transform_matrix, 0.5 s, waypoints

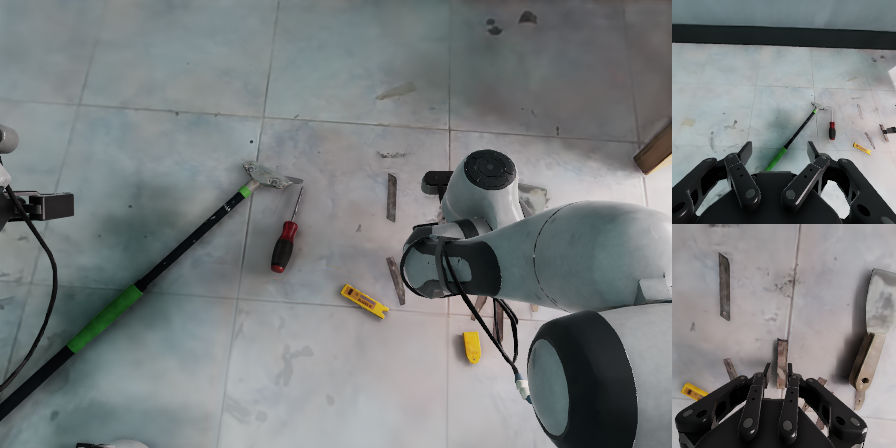R 439 -228 33, -1 -1 -100, 7 -100 1, 31. L 349 360 390, 47 -2 -88, 2 -100 3, 89. Camera 75 -49 1090, 36 3 -93, 8 -100 0
right matrix: 0.998 0.069 -0.005 0.439 0.069 -0.998 -0.011 -0.228 -0.006 0.011 -1.000 0.033; gripper: 0.031
left matrix: 0.881 0.025 0.473 0.349 0.036 -0.999 -0.016 0.360 0.473 0.031 -0.881 0.390; gripper: 0.089

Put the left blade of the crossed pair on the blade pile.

right matrix: 0.961 0.277 0.004 0.400 0.277 -0.961 -0.001 -0.156 0.003 0.002 -1.000 0.044
